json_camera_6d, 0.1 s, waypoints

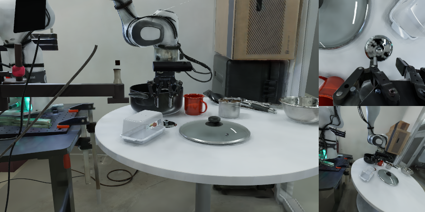R 17 -6 1105, -3 97 25, -99 1 -16, 41. Camera 346, 0 -97 -25
{"arm": {"position": [0.017, -0.006, 1.105], "rotation": [0.161, 0.254, -0.954, -0.987, 0.012, -0.163], "gripper": 0.041}}

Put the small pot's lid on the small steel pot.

{"arm": {"position": [0.025, 0.008, 1.108], "rotation": [0.155, 0.239, -0.958, -0.988, 0.033, -0.152], "gripper": 0.041}}
